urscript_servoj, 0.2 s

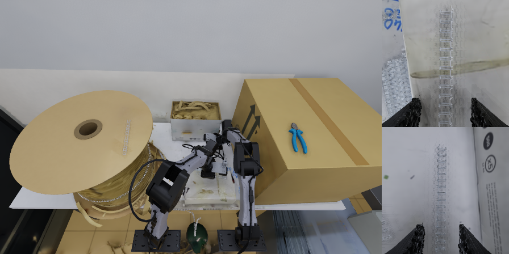R joints 2 143 109 -40 -30 -84, 530 -92 60, 24 51 -83, 97 -8 23, 32. L joints -35 109 75 -42 18 62, 293 -78 126, -1 -37 -93, -99 15 -6, 44. Camera -72 57 959, 64 -2 -76, 0 -100 2
servoj([0.0270, 2.4947, 1.9099, -0.6949, -0.5287, -1.4609]) # right
rq_move(169) # right
servoj([-0.6071, 1.9086, 1.3016, -0.7365, 0.3090, 1.0817]) # left
rq_move(135) # left

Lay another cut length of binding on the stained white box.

servoj([0.0267, 2.4946, 1.9178, -0.7107, -0.5254, -1.4598]) # right
rq_move(168) # right
servoj([-0.6004, 1.9058, 1.3103, -0.7472, 0.3156, 1.0872]) # left
rq_move(130) # left
